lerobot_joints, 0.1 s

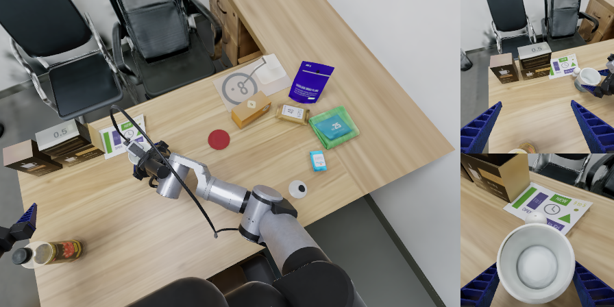R joints -48 -11 36 -68 -16 43 -71, 564 47 66, 68 40 -61, 51 -86 1, 91. L joints -14 47 30 -132 58 87 83, 442 321 329, 80 -20 -56, -25 -97 -1, 103. Camera 164 -129 892, 30 -14 -94, -43 -90 -1
{"right_j1.pos": -48.0, "right_j2.pos": -10.6, "right_j3.pos": 36.1, "right_j4.pos": -68.5, "right_j5.pos": -16.0, "right_j6.pos": 43.5, "right_j7.pos": -71.1, "right_grip.pos": 88, "left_j1.pos": -14.1, "left_j2.pos": 46.6, "left_j3.pos": 29.8, "left_j4.pos": -132.0, "left_j5.pos": 58.1, "left_j6.pos": 87.0, "left_j7.pos": 83.2, "left_grip.pos": 100}

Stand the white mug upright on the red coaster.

{"right_j1.pos": -47.9, "right_j2.pos": -11.0, "right_j3.pos": 36.1, "right_j4.pos": -69.0, "right_j5.pos": -16.3, "right_j6.pos": 43.6, "right_j7.pos": -71.2, "right_grip.pos": 69, "left_j1.pos": -14.1, "left_j2.pos": 46.6, "left_j3.pos": 29.8, "left_j4.pos": -132.0, "left_j5.pos": 58.1, "left_j6.pos": 87.0, "left_j7.pos": 83.2, "left_grip.pos": 100}
